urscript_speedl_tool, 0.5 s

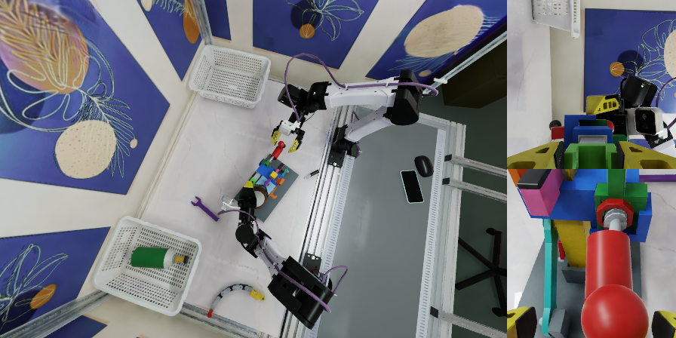R 112 689 253, -43 45 -78, -85 9 52, 60. L -19 694 105, 8 0 100, -3 -100 0, 28. Camera 847, -1 97 23, 100 1 0

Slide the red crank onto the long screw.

speedl(in_tool([0.001, 0.000, 0.023, 0.00, 0.00, 0.00]), a=5) # right
rq_move(89) # right
speedl(in_tool([0.000, 0.000, 0.000, 0.00, 0.00, 0.00]), a=5) # left
rq_move(255) # left
